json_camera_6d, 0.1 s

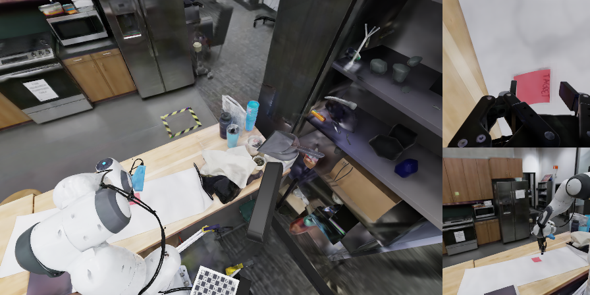R -485 257 1066, 1 56 83, 10 82 -56, 60. Camera 1116, 0 -57 -82
{"arm": {"position": [-0.485, 0.257, 1.066], "rotation": [0.995, -0.085, 0.049, 0.098, 0.825, -0.557], "gripper": 0.060}}

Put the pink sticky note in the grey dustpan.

{"arm": {"position": [-0.497, 0.256, 1.071], "rotation": [0.993, -0.098, 0.067, 0.119, 0.829, -0.546], "gripper": 0.082}}
